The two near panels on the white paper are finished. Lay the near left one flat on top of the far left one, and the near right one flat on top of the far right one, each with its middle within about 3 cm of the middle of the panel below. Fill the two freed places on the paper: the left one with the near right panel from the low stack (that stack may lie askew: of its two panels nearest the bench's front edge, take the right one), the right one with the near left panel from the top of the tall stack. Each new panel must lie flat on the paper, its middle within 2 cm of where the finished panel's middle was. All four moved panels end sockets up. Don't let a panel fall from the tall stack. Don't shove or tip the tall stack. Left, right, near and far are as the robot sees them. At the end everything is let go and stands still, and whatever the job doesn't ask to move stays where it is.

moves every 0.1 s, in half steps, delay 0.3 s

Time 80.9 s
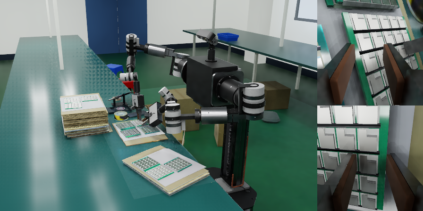C520 R466713767508597479463523590025e448608860 L472711748435563542496442581025e517645634

R497500503 L503498497e503526486
R499482504 L501484498
R499466502e511468506 L499466497
R498478499e508474503 L498478499
R497494501 L500494500
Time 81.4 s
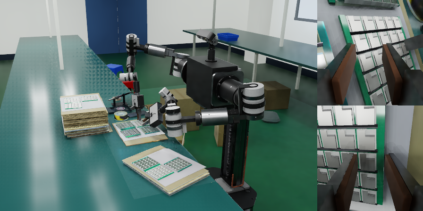C520 R465713767508597478463524590023e449608861 L473710747436563543496441581023e518648633

hold
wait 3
R493468508497502501500 L512470472502498490500
R488436517 L527438444500496481500
R486430516495502502540 L530432428500494477540
R486434514493500502540 L534436425501494475540
